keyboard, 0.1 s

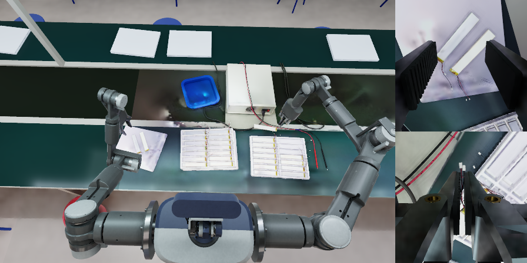R 477 1142 574, 0 100 -1, 53 -1 -85, 3. L -372 1101 516, 0 100 1, 44 -1 90, 45. Camera 1275, 0 91 42, 100 -1 0

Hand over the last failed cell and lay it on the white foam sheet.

R> a34 r2 s4 e2 x3 L> z2
